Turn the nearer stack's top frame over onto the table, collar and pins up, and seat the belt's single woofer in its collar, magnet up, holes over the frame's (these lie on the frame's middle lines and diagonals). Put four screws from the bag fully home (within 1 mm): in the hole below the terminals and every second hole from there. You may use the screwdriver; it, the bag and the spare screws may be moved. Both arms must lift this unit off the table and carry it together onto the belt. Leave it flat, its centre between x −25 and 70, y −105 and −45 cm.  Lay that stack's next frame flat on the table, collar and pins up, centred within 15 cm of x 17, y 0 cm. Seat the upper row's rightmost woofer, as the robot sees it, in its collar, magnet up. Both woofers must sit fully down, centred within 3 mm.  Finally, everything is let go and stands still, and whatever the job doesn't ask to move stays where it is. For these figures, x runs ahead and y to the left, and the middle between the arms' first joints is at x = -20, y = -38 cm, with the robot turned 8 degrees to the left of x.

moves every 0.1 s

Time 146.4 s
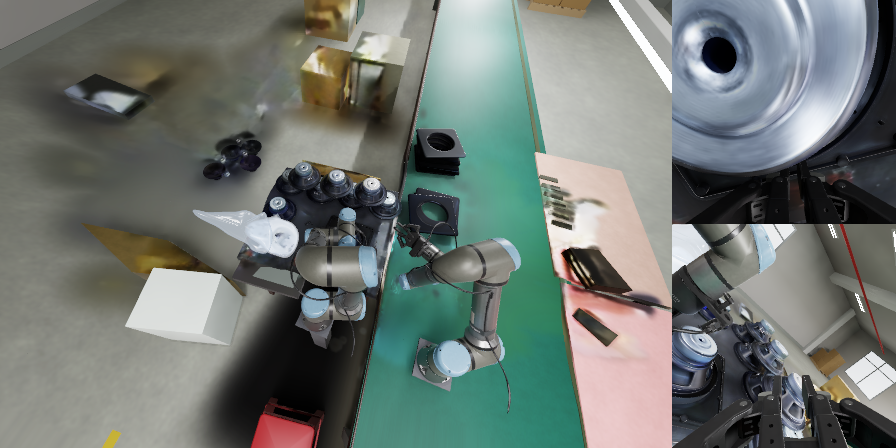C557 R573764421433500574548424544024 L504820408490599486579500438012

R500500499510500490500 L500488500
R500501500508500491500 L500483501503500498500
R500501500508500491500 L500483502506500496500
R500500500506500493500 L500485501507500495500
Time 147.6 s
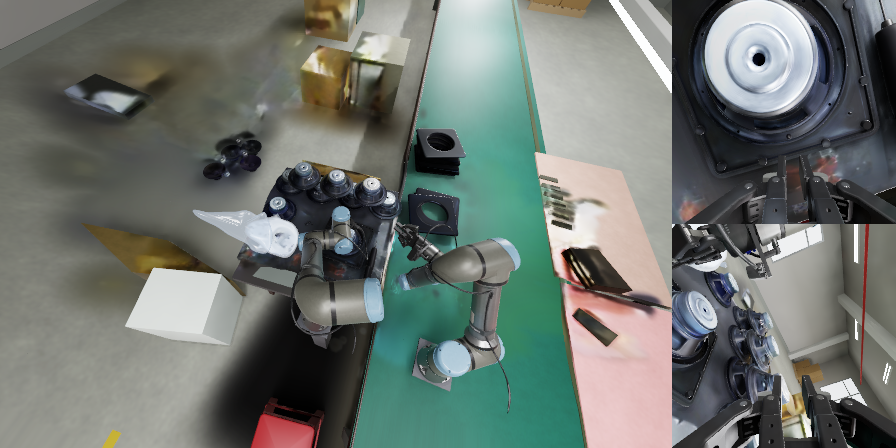C557 R573764421433500574526407524024 L504804408500600500579500439017

R501500500503500498500 L500487501
L500490501
R500500500502500498500 L500491501
L500492501
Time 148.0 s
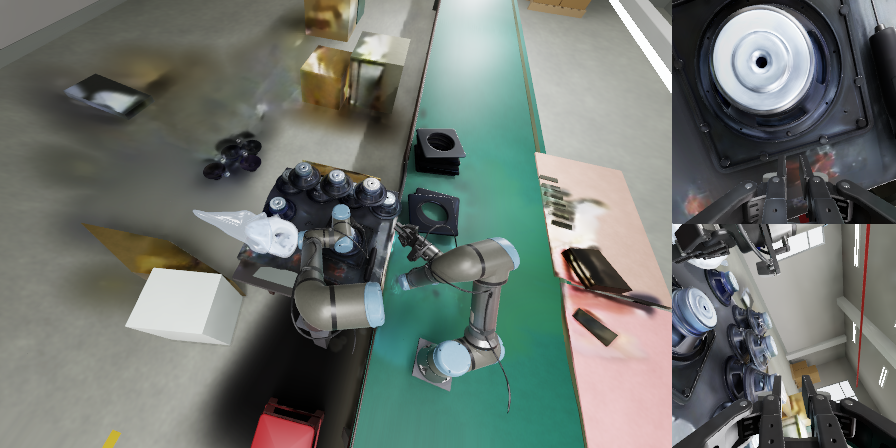C557 R573764421433500574524405522024 L504801408500600500579500439017

R501500500502500497500 L500491501
L500492501
R501500500502500498500 L500493501
L500493501
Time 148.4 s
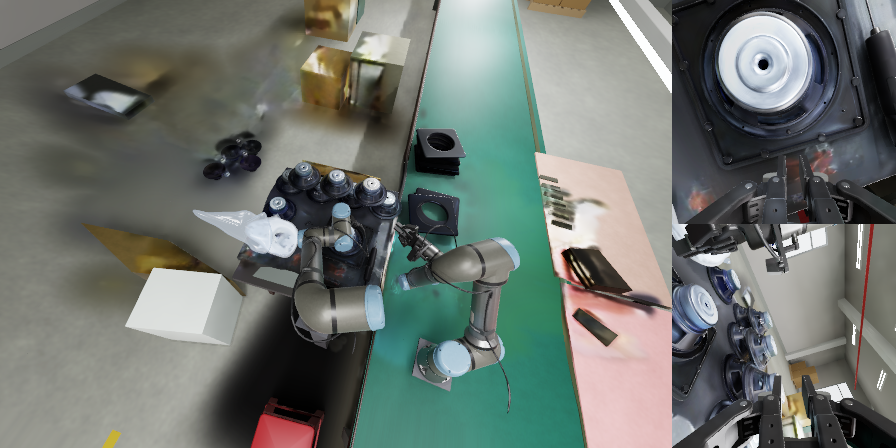C557 R573764421432500574522405520024 L504798408500600500579500439017

R501500500501500498500 L500494501
L500494501
R501500500501500498500 L500495501
L500495501
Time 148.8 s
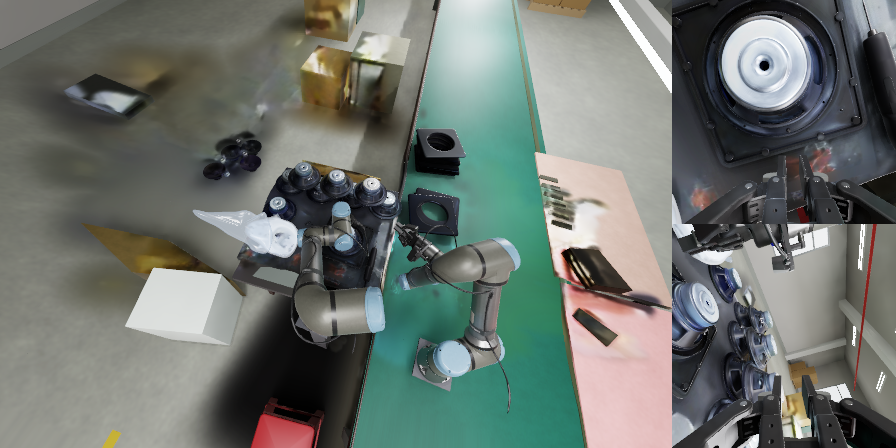C557 R573764421432500574521404519024 L504797408500600500579500439017

L500496501
L500496501
R500501500501500499500 L500496501
L500496501
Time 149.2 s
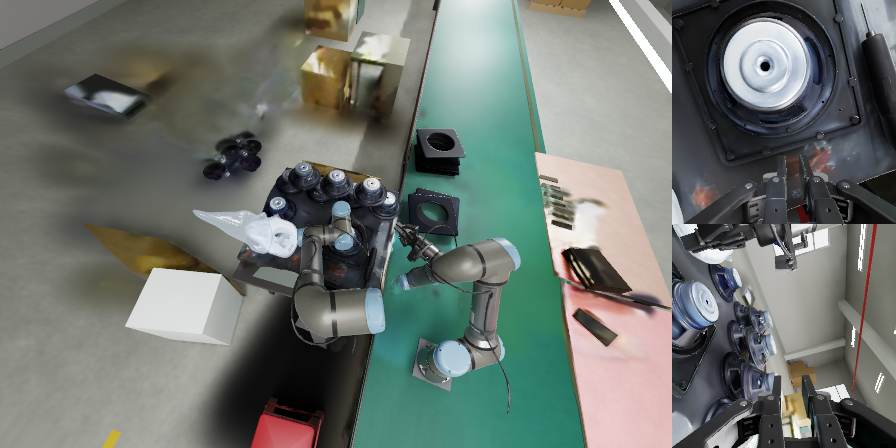C557 R573764421432500574520404518024 L504795408500600500579500439017

L500497501
L500497501
R500500500501500499500 L500496501
L500496501
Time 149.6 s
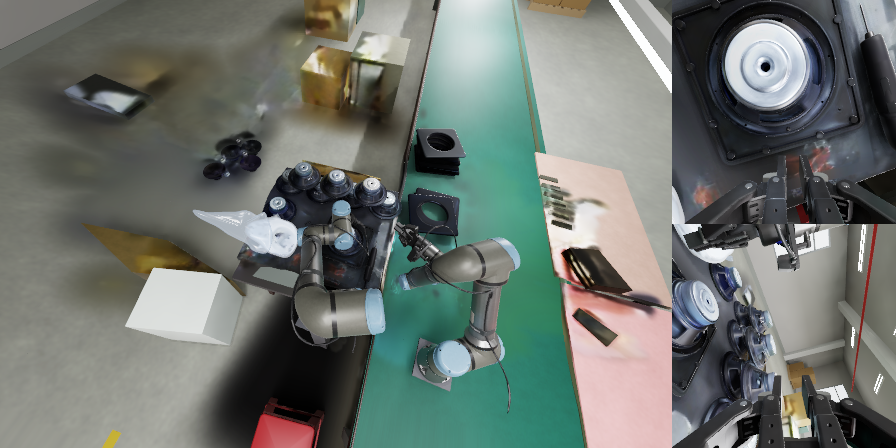C557 R573764421432500574519403517024 L504794408500600500579500439017

L500496501
L500497501
R500500500501500499500 L500496501
L500497500
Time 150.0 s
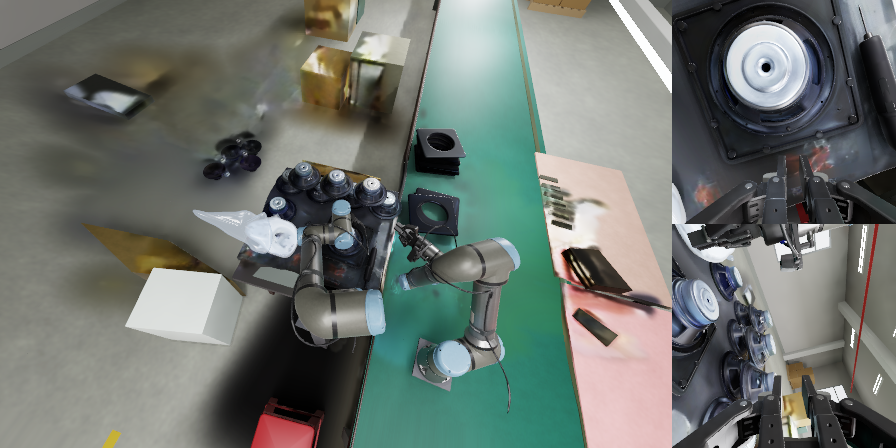C557 R573764421432500574519403517024 L504794408500600500579500439017

L500498500
hold
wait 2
L497501507500498500500
L488503523500493500500
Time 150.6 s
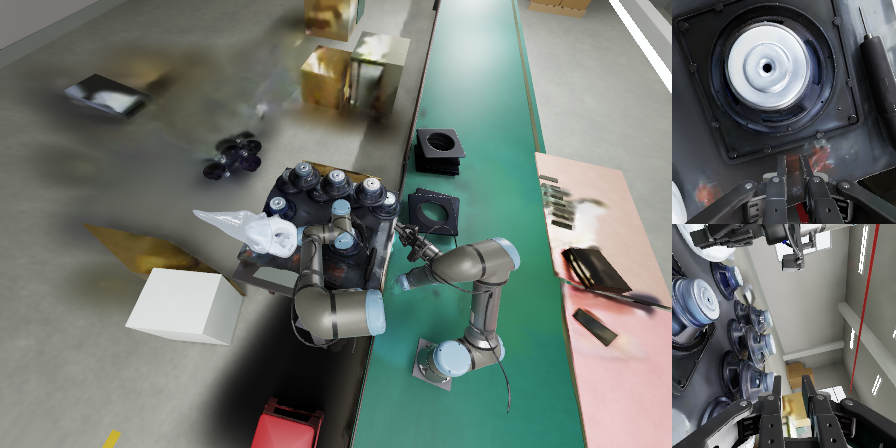C557 R573764421432500574518403516024 L504793409500600500579500439017

L475507546500486500500
L461514566500479500500
L449523577500474500500
L438532579500472500500
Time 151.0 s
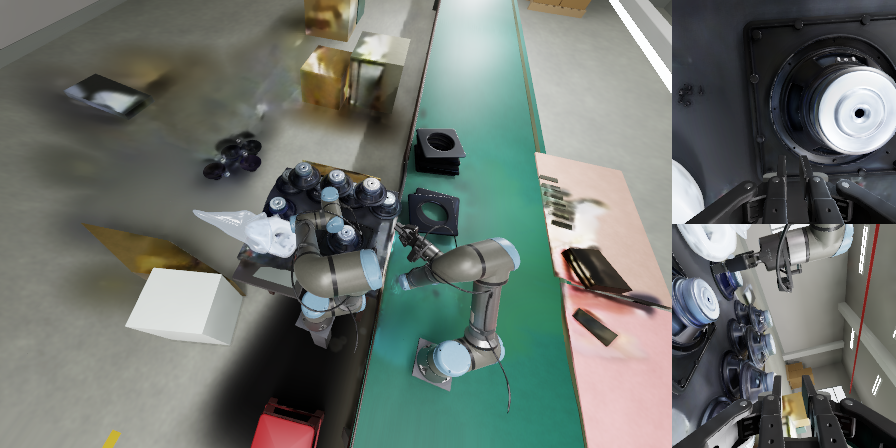C557 R573764421432500574518403516024 L492798429500600500591500458017

L433539574500472500500
L435542562500475500500
L445538547500480500500
L463527529500487500500
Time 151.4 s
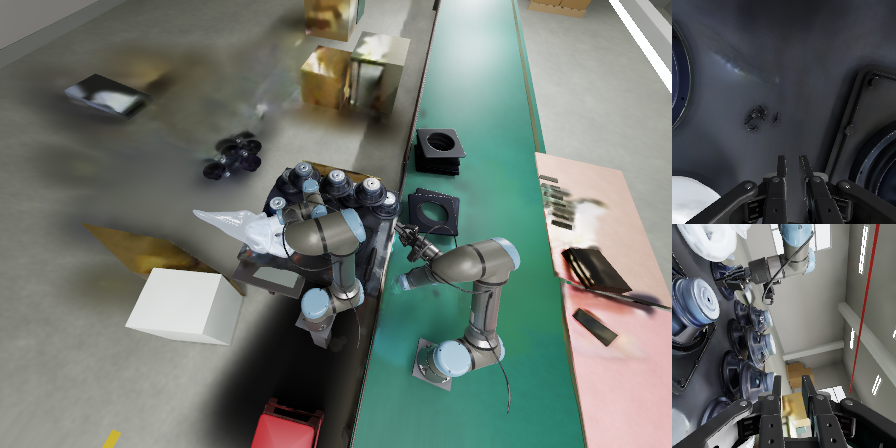C557 R573764421432500574518403516024 L467813454500600500600500491017

L483513513500494500500
L496504504
hold
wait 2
L500506503
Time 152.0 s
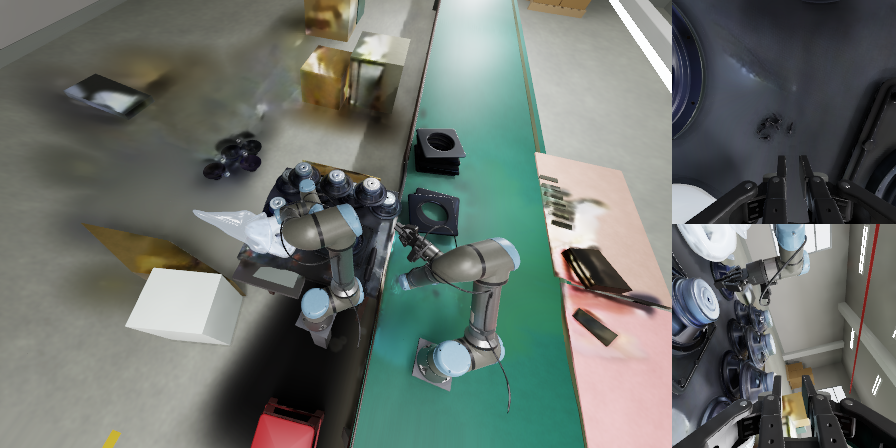C557 R573764421432500574518403516024 L465815456500600500600500494017

L500511505
L500514506
L501513506
L501514507
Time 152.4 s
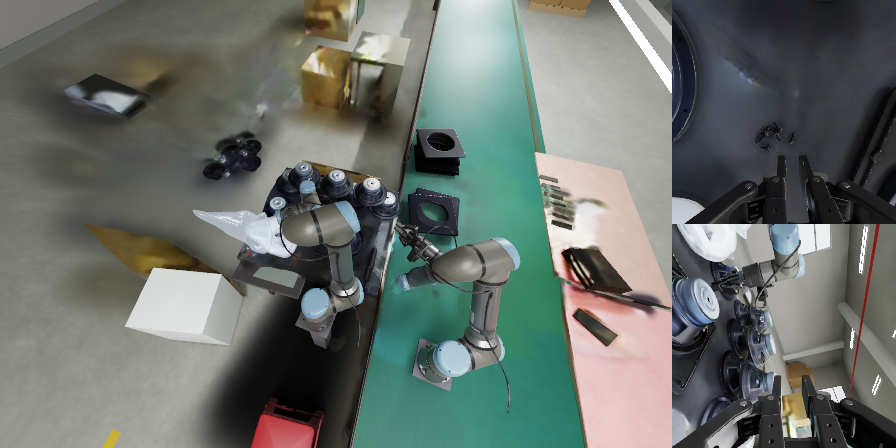C557 R573764421432500574518403516024 L464820458500600500600500494017

L501513507
L500512504
L500511501
L500510500
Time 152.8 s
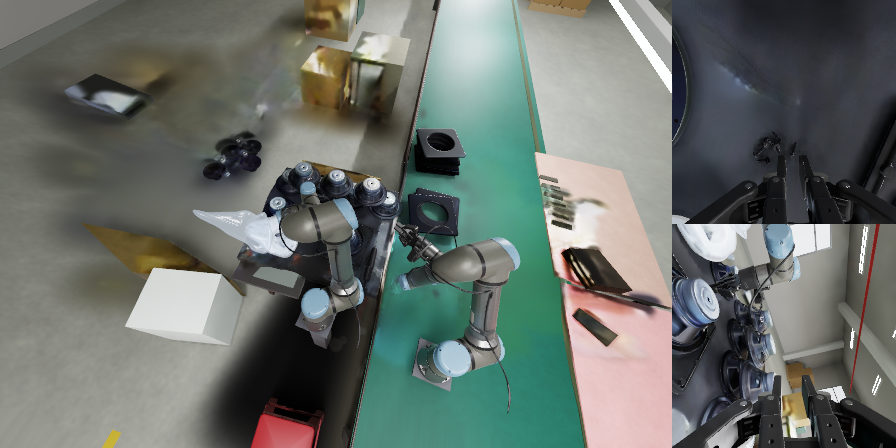C557 R573764421432500574518403516024 L464824460500600500600500494017

L501509499
L501507499
L501505499
L501504499
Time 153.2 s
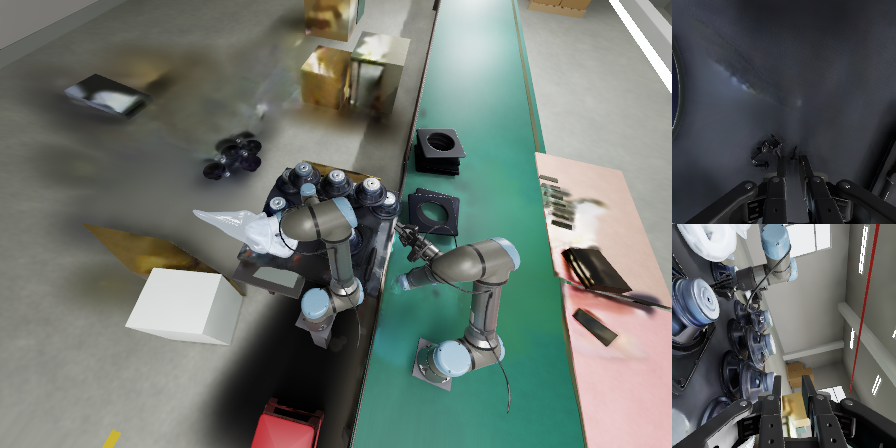C557 R573764421432500574518403516024 L464826460500600500600500494017

L501503499
L501502499
L501502499
hold
hold
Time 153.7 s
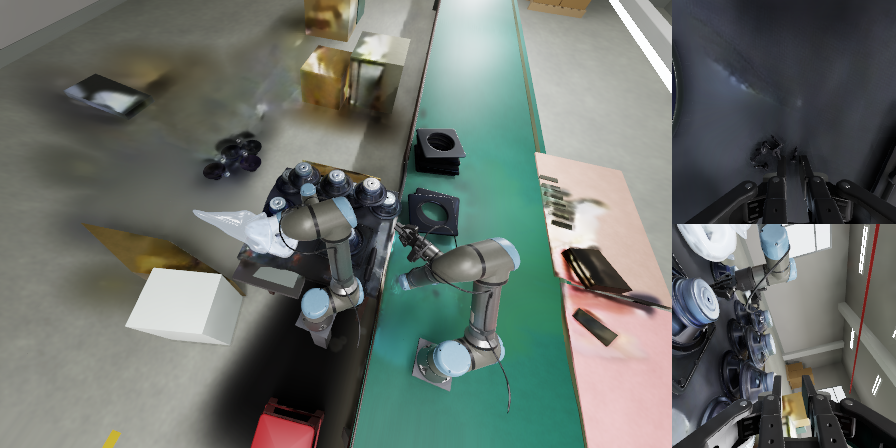C557 R573764421432500574518403516024 L464826459500600500600500494017

hold
hold
L500500500500500500483
L500499500500500500483
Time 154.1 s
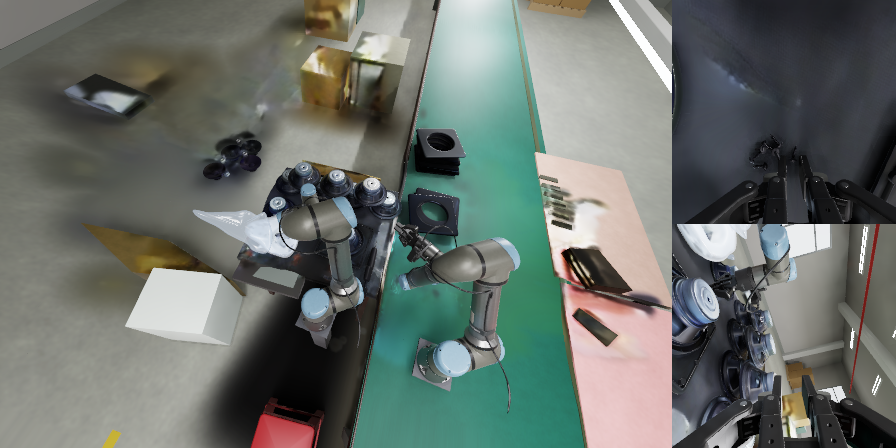C557 R573764421432500574518403516024 L465827459500600500600500494012

L500495500500500500484
L500492500500500500492
L499486499500500500492
L499484499500500500492
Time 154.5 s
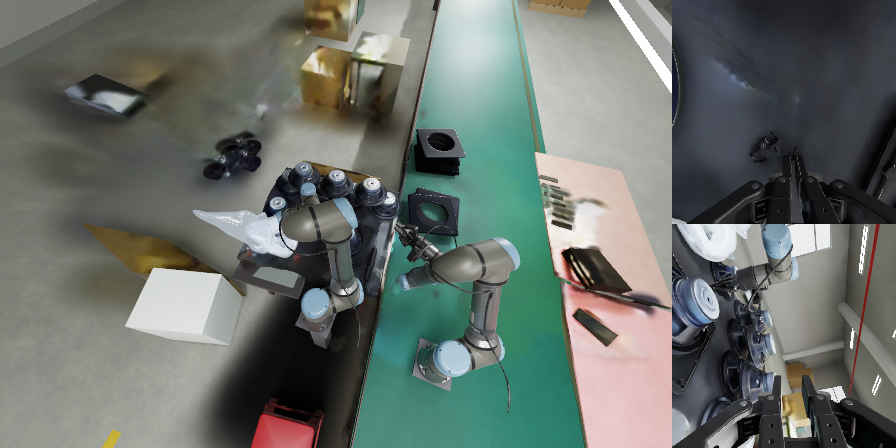C557 R573764421432500574518403516024 L465824459500600500600500494008

L499482497
L499482497
L498481497
L499482497
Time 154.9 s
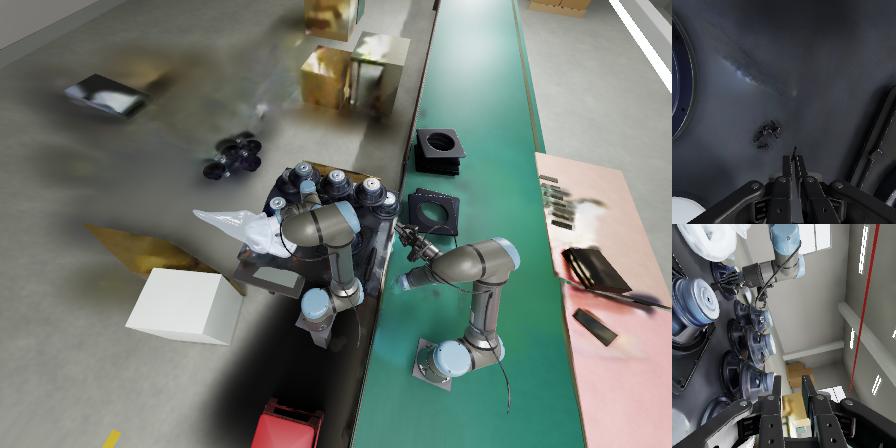C557 R573764421432500574518403516024 L465819457500600499600500494008

L498484498
L499490499
L498495500
L499498501
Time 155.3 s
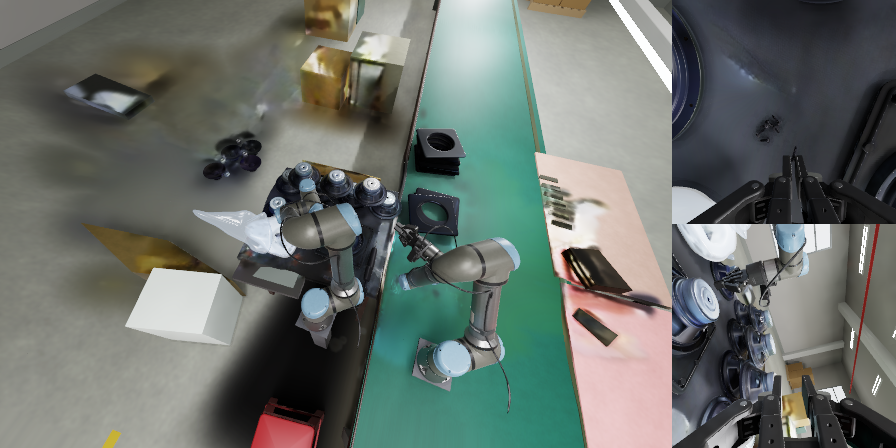C557 R573764421432500574518403516024 L465815457500600500600500494008

L499498501
L499498501
L499498501
L499498501
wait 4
L507497501500502500492
L529488504500506500492
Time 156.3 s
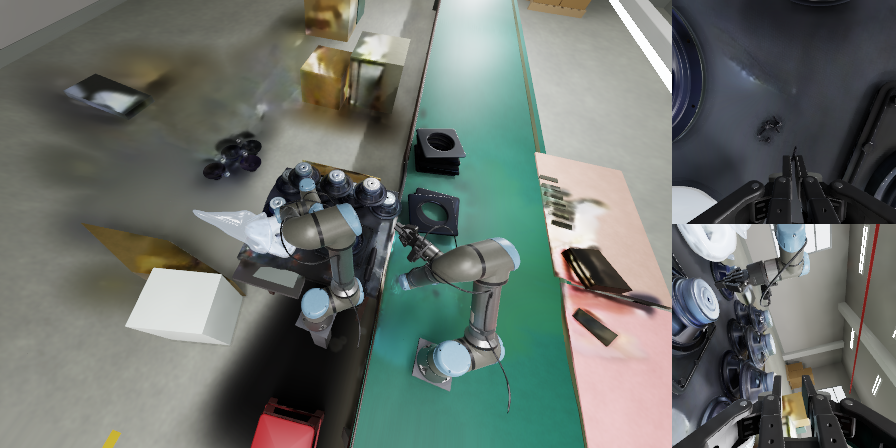C557 R573764421432500574518403516024 L466814457500600500600500493008

L561475505500512500492
L593461503500517500492
L616451493500522500492
L632443478500525500492
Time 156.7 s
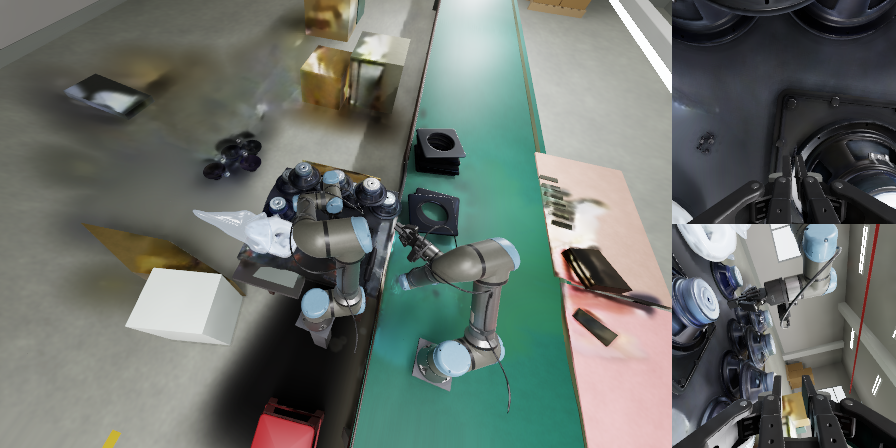C557 R573764421432500574518403516024 L499800456500600500596500471008

L638439460500527500492
L590459468500518500492
L585459458500518500492
L585457444500519500492
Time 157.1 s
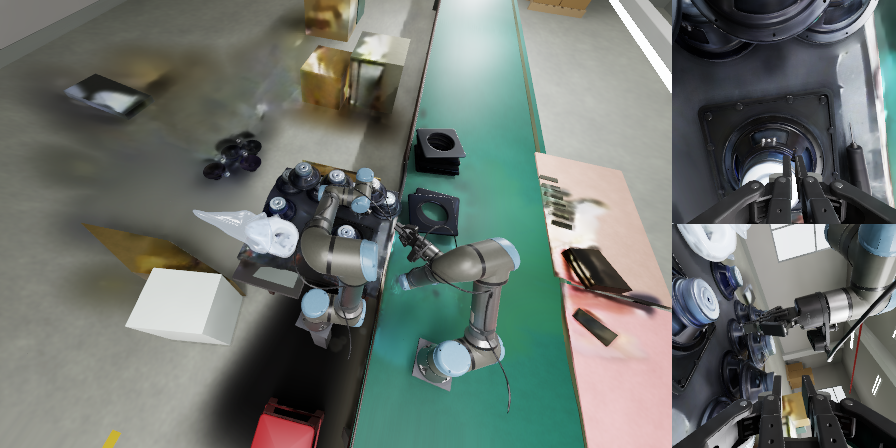C557 R573764421432500574518403516024 L530786446500600499587500451008

L607442421501525500492
L584451422500521500492
L559462435500516500492
L535476457500510500492
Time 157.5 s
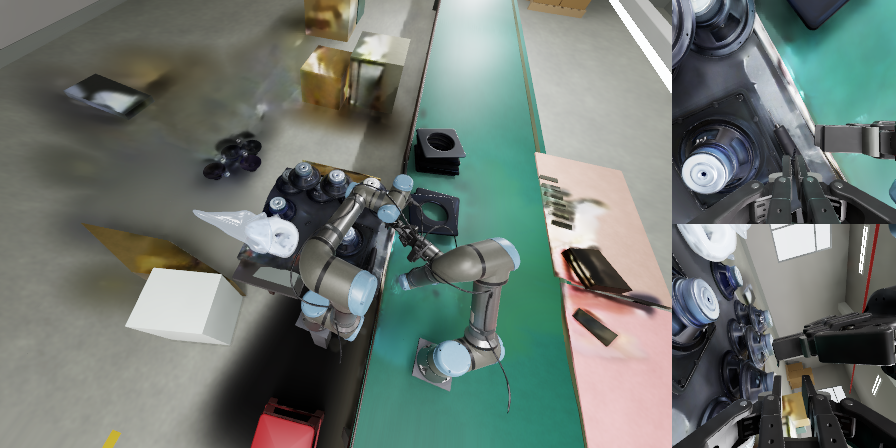C557 R573764421432500574518403516024 L564766417500600500570500428008

L515489480500505500492
L504498495
hold
hold
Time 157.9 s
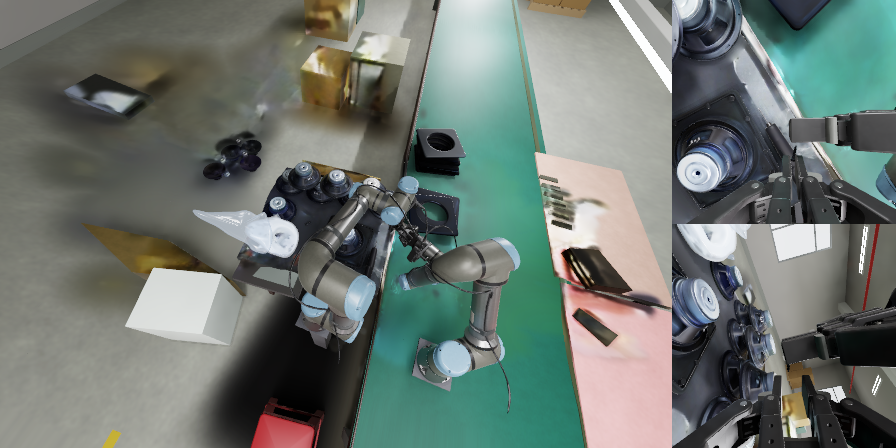C557 R573764421432500574518403516024 L567765414500600500568500426008

hold
L503501502
L505500504
L507500506
L507500506
R500500500500500500476 L505500504
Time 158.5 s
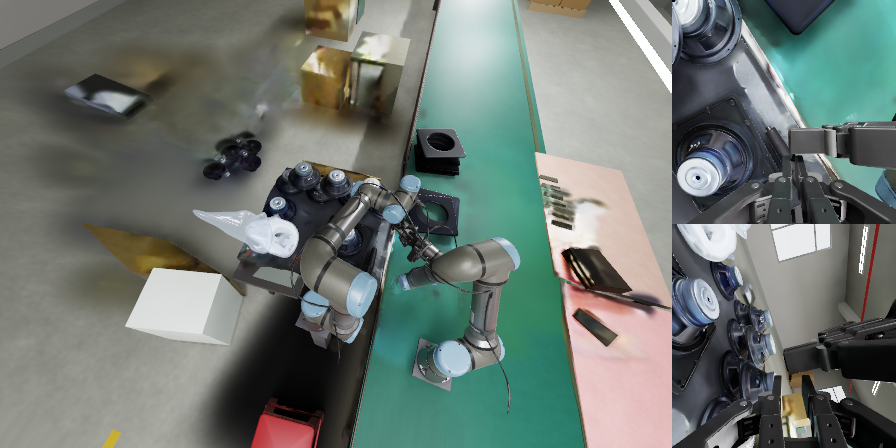C557 R573764421432500574518403516023 L569765416500600500567500426008

R500500500500500500476 L502500502
R500500500500500500478
R500500500500500500494
hold
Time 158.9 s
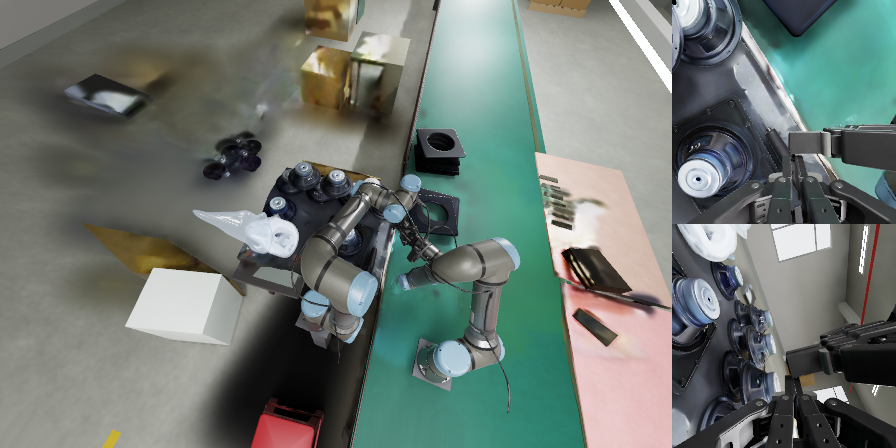C557 R573765421432500574518403517002 L569765416500600500567500426008

hold
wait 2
L500501499500500500514
L500501499500500500511
L500501499500500500511
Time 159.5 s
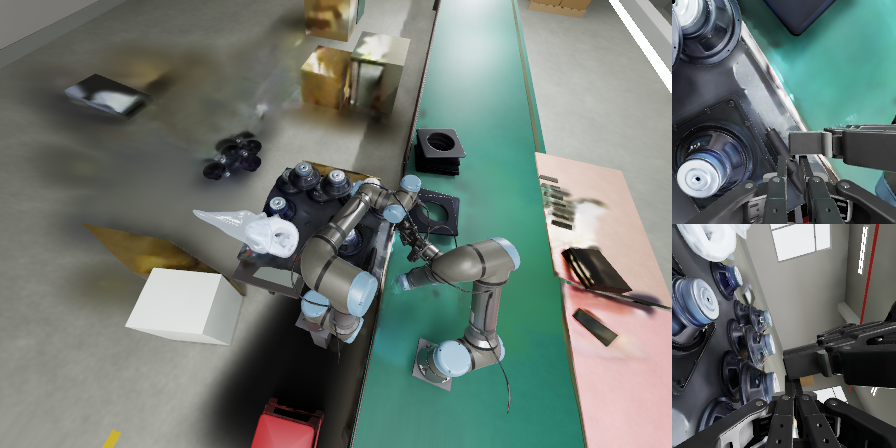C557 R573764421432500574518403516002 L569765416500600500567500426018

hold
L499497499
L498496499
R500500500488500512498 L497492497497500497500
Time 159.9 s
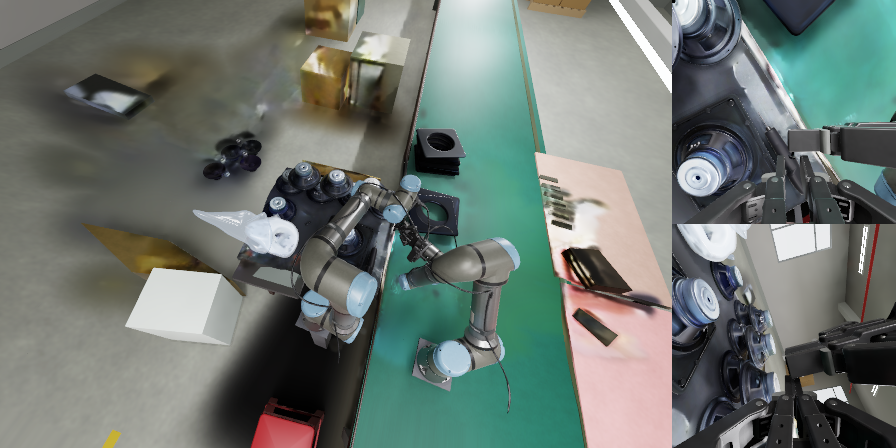C557 R573764421432500574518403516002 L569764416500600500567500426019

R500500500477500525498 L497491497495500495500
R500500500467500536498 L498488499493500493500
R500500500466500538498 L500488502493500493500
R500501500463500540498 L504489507492500492500
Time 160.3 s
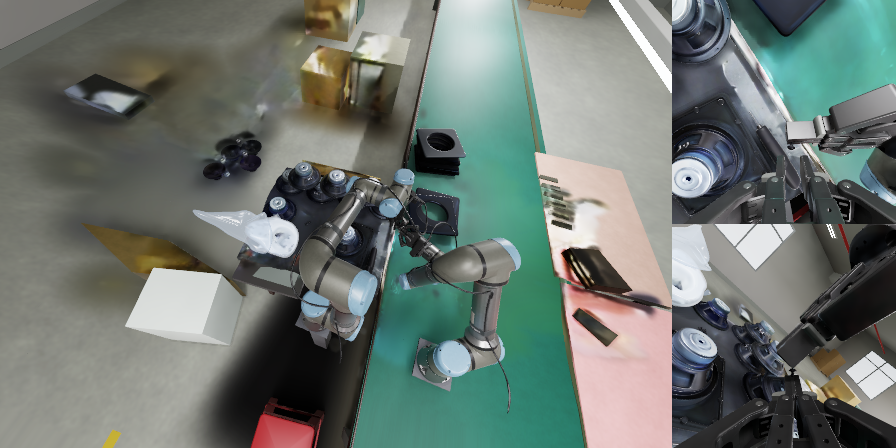C557 R573764421432500574550426545002 L568761415507599492567490426019

R500501500462500540498 L507493509492500493500
R500501500462500540498 L510498511492500493500
R500500500463500540498 L510501510493500493500
R501499500476500527498 L507505506495500495500
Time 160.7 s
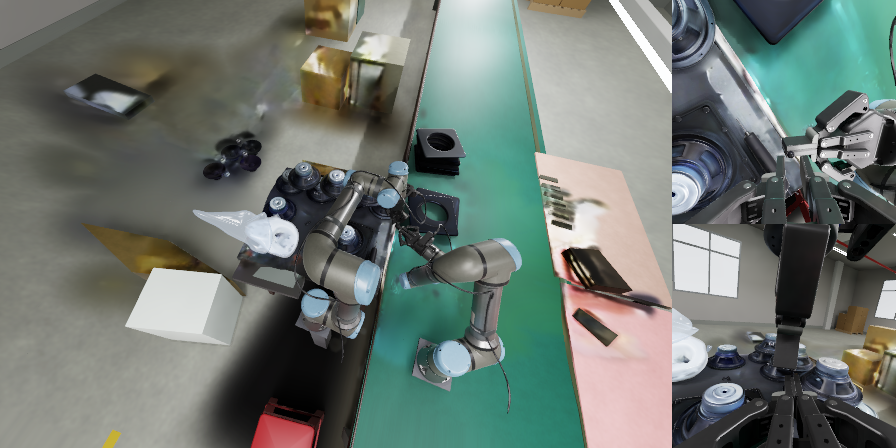C557 R573764421432500574573493567002 L572760418517597482565475428019

R501500500490500512498 L503506502
L501506500
L501504500
L501502500500500500481
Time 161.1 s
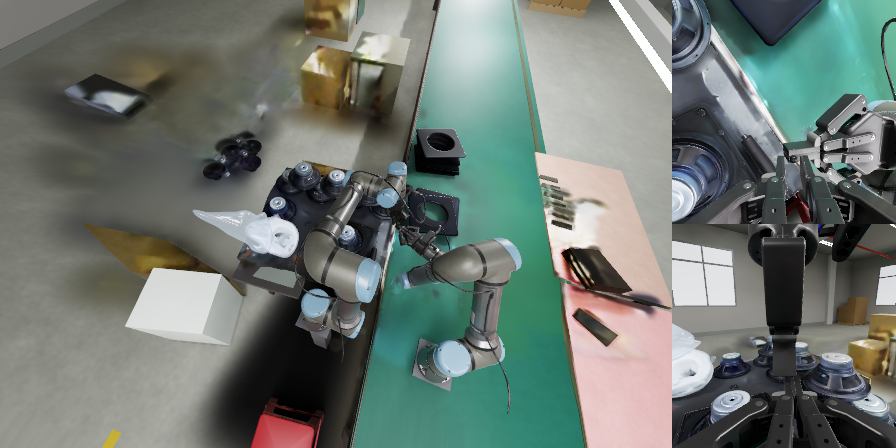C557 R573764421432500574574500568002 L572761419518597481565474429019

L500501500500500500481
L500501500500500500482
L500501500500500500493
L500500500500500500493
L500500500500500500493
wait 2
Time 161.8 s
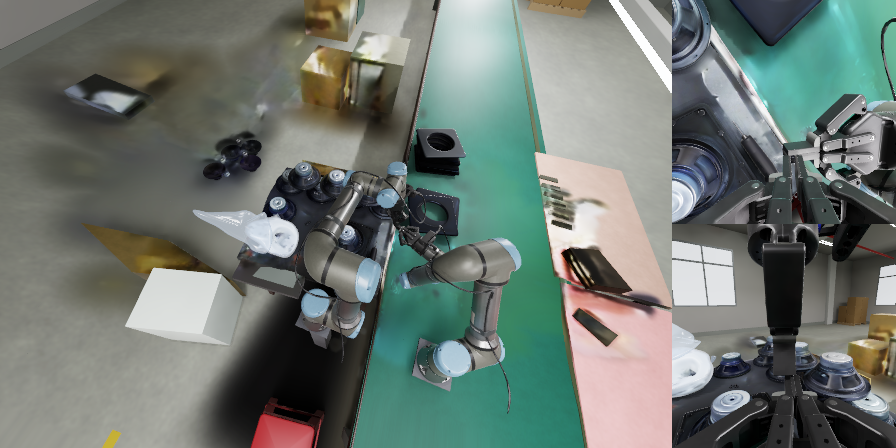C557 R573764421432500574574500568002 L572762419518597481565474429008

R500500500500500500514
R500500500500500500510
R500500500500500500509 L499499500
L499497500
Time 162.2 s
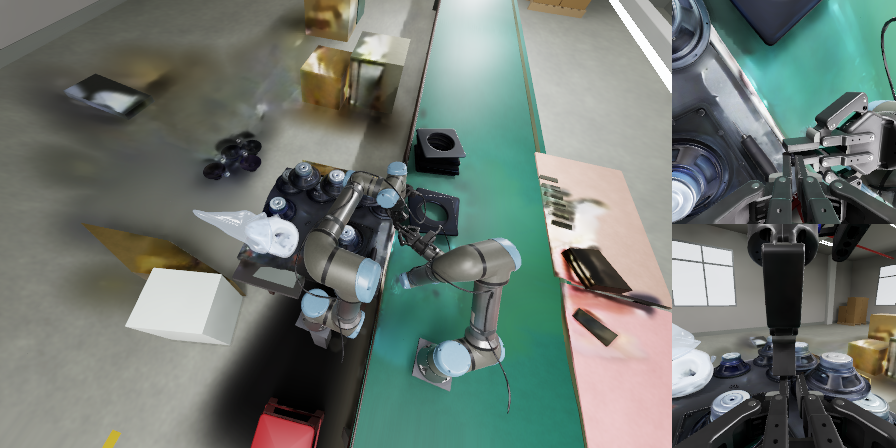C557 R573764421432500574574500568012 L572762418518596481565474429008

R500500500500500500512 L498492502
R500500500500500500512 L498487503
R500500500500500500511 L500485501
L502486498
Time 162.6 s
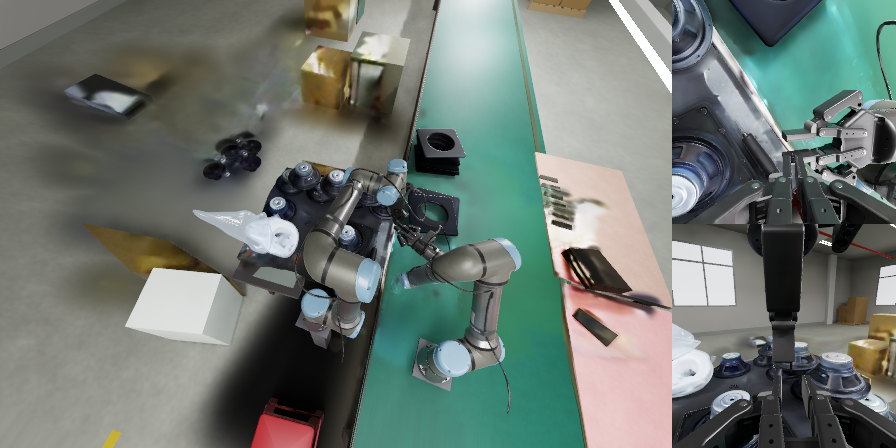C557 R573764421432500574574500568024 L572758419518596480565474429008

L504487496
L504488496
L504490496
L503493498
